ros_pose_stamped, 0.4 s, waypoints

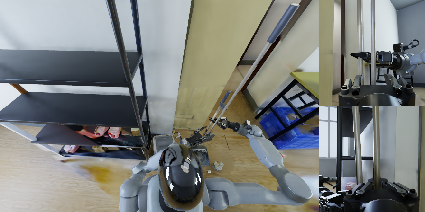R 442 -326 749, 35 93 9, 93 -35 3, 14. L 386 -314 693, 43 -88 19, -90 -44 -2, 49. Camera -49 64 1491, 65 -2 -76, -3 -100 -1
right_pose: {position: {x: 0.4415, y: -0.3256, z: 0.7494}, orientation: {x: -0.549, y: -0.393, z: -0.613, w: 0.410}}
right_gripper: {position: 0.0142}
left_pose: {position: {x: 0.3859, y: -0.3144, z: 0.6935}, orientation: {x: 0.534, y: -0.342, z: 0.661, w: 0.401}}
left_gripper: {position: 0.0487}

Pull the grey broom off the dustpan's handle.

right_pose: {position: {x: 0.4388, y: -0.3255, z: 0.7550}, orientation: {x: -0.546, y: -0.393, z: -0.616, w: 0.410}}
right_gripper: {position: 0.0000}
left_pose: {position: {x: 0.3850, y: -0.3184, z: 0.6962}, orientation: {x: 0.532, y: -0.342, z: 0.662, w: 0.402}}
left_gripper: {position: 0.0481}
